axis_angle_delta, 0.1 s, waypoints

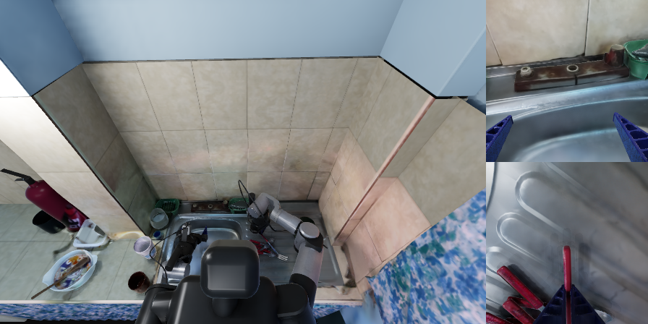R 421 -153 20, -1 0 -100, 58 -82 0, 7. L 435 212 90, 94 -16 -29, -17 -99 0, 103. Camera -111 -69 1156, 70 1 -71, 0 -100 -2

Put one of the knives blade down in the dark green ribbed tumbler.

right position: 0.1 -0.1 -0.1; rotation: 0.02 -0.58 0.82 0.8; gripper: 0.0
